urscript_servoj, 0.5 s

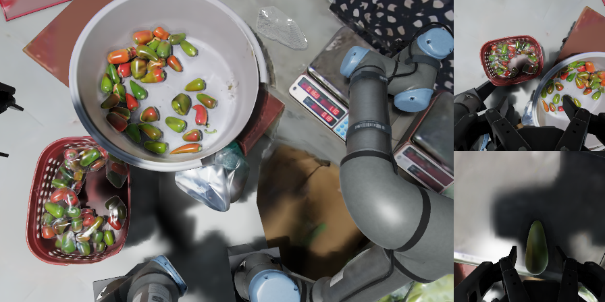R joints -120 -124 -83 -64 90 6, 525 -662 333, -1 1 -100, -60 -80 0, 63. L joints -62 -82 -88 -99 89 -42, 446 282 650, 3 -2 -100, 93 -36 3, 88. Camera 240 -53 1290, 16 -12 -98, -16 -98 9
servoj([-2.1006, -2.1614, -1.4438, -1.1127, 1.5758, 0.1031]) # right
rq_move(71) # right
servoj([-1.0893, -1.4307, -1.5307, -1.7357, 1.5494, -0.7294]) # left
rq_move(0) # left

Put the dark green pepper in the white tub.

servoj([-2.1024, -2.1742, -1.4578, -1.0860, 1.5757, 0.1011]) # right
rq_move(189) # right
rq_move(1) # left
